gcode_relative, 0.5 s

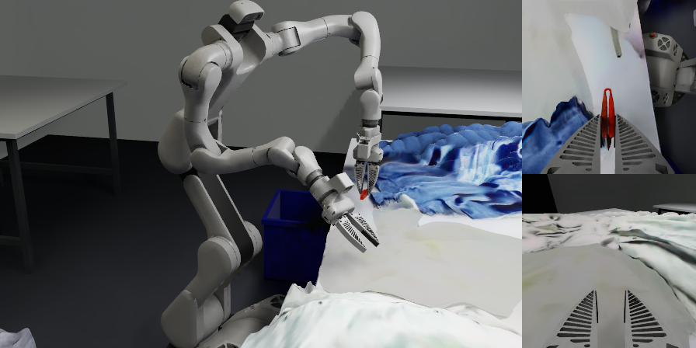R 589 -234 97, 81 -26 -52, -30 -95 1, 47. L 393 210 70, 0 -3 -100, -98 -19 0, 21. Base. Camera 1153 -1718 878, -50 80 -34, 85 53 0

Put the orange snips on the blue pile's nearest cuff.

T1 G91 G1 X30.0 Y-2.2 Z-3.6 A0.3 B-0.7 C-2.2 S48.4
T2 G91 G1 X10.1 Y15.3 Z9.9 A-0.6 B0.0 C2.3 S10.5
